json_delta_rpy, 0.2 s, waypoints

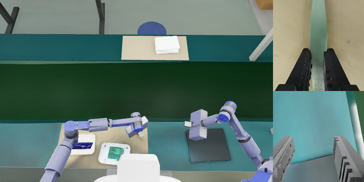R 388 -270 221, 7 42 -91, 98 -17 -1, 30. L 417 11 19, -7 -4 -100, -56 83 0, 9. Camera 44 -2 1351, 46 2 -89, 2 -100 -1

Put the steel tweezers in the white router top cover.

{"right": {"position": {"x": 0.1, "y": 0.0, "z": -0.1}, "rotation": {"roll": -0.2, "pitch": 0.2, "yaw": 0.2}}, "left": {"position": {"x": 0.7, "y": -0.5, "z": 14.2}, "rotation": {"roll": -0.4, "pitch": 0.2, "yaw": -0.1}, "grip": 0.05}}
